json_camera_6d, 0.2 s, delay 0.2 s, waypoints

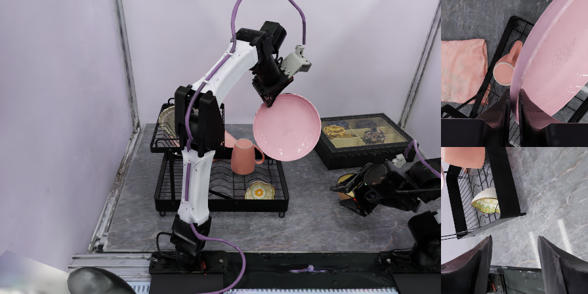R 326 128 984, -36 -5 93, 54 80 25, 48. L 144 -134 1063, 41 39 82, 41 72 -55, 6. Camera 790, 0 -83 -55
{"right": {"position": [0.326, 0.128, 0.984], "rotation": [0.760, -0.597, 0.257, 0.544, 0.801, 0.250], "gripper": 0.048}, "left": {"position": [0.144, -0.134, 1.063], "rotation": [0.812, -0.567, -0.135, 0.413, 0.723, -0.553], "gripper": 0.006}}

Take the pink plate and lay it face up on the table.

{"right": {"position": [0.312, 0.103, 0.986], "rotation": [0.853, -0.515, 0.081, 0.444, 0.800, 0.403], "gripper": 0.048}, "left": {"position": [0.176, -0.087, 1.074], "rotation": [0.776, -0.630, -0.011, 0.448, 0.564, -0.694], "gripper": 0.000}}
